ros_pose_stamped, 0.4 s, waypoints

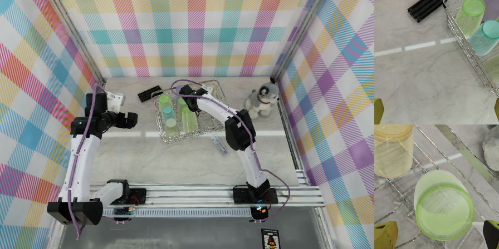R 454 -122 122, 53 -53 -66, -45 -84 31, 72. L 285 281 276, 64 -14 -75, -20 -98 1, 92. Camera -161 -1 960, 50 1 -86, 0 -100 -1
right_pose: {position: {x: 0.4540, y: -0.1215, z: 0.1219}, orientation: {x: 0.897, y: -0.164, z: 0.338, w: 0.234}}
right_gripper: {position: 0.0716}
left_pose: {position: {x: 0.2852, y: 0.2810, z: 0.2758}, orientation: {x: 0.932, y: -0.094, z: 0.348, w: 0.039}}
left_gripper: {position: 0.0917}

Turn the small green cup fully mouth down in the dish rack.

right_pose: {position: {x: 0.4679, y: -0.1390, z: 0.1133}, orientation: {x: 0.897, y: -0.171, z: 0.347, w: 0.213}}
left_pose: {position: {x: 0.2851, y: 0.2810, z: 0.2757}, orientation: {x: 0.932, y: -0.094, z: 0.348, w: 0.039}}
left_gripper: {position: 0.0930}
